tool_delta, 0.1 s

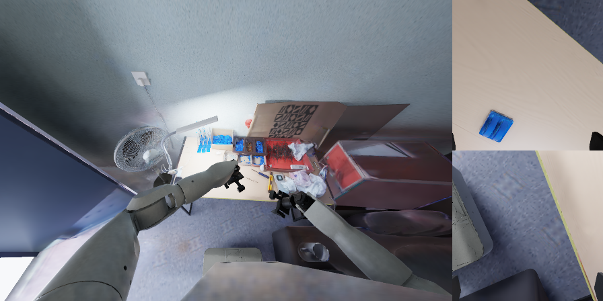R 294 847 226, -38 91 16, 41 1 91, 89. L 42 864 373, 1 100 0, -84 1 -55, 89. Base. Camera 984, 0 80 60, 100 0 0

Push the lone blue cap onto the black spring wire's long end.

R500500500 L500500500 B509496500
